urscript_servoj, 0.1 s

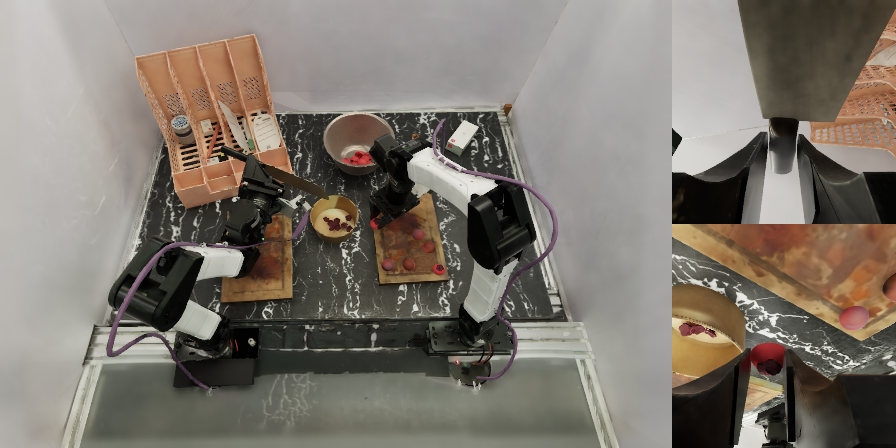R joints 30 105 82 -64 -1 86, 283 -103 103, 4 4 -100, -83 -55 -5, 26. L joints -27 84 21 65 -17 109, 378 207 228, 99 -16 4, 9 30 -95, 22. Camera -203 23 971, 48 -1 -88, -4 -100 -1
servoj([0.5202, 1.8245, 1.4283, -1.1191, -0.0233, 1.4931]) # right
rq_move(182) # right
servoj([-0.4650, 1.4603, 0.3713, 1.1293, -0.2993, 1.8982]) # left
rq_move(194) # left

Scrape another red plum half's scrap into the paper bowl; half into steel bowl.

servoj([0.4964, 1.9433, 1.6051, -1.2248, -0.1009, 1.6338]) # right
rq_move(188) # right
rq_move(255) # left
